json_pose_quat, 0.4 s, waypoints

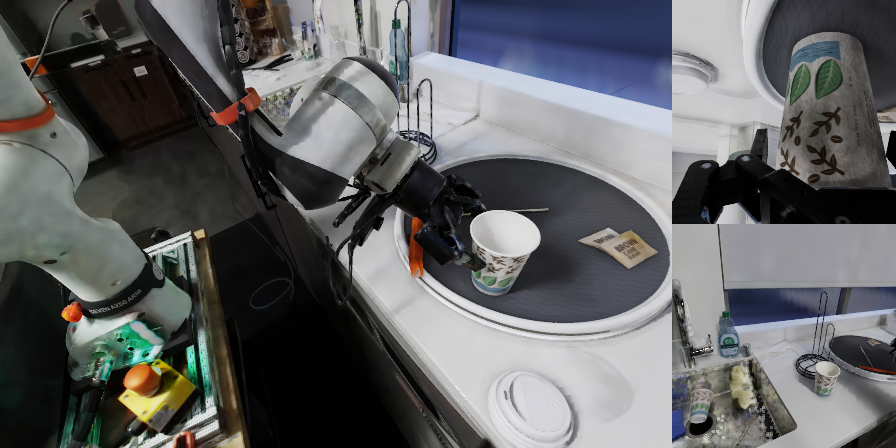R 545 -259 291, 48 -64 -60, 79 61 -2, 84. Camera 264 -495 676, 19 71 -67, 90 -40 -16
{"arm": {"position": [0.545, -0.259, 0.291], "rotation": [0.401, 0.389, 0.804, -0.204], "gripper": 0.084}}

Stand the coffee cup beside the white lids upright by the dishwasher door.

{"arm": {"position": [0.554, -0.260, 0.256], "rotation": [0.412, 0.392, 0.797, -0.205]}}
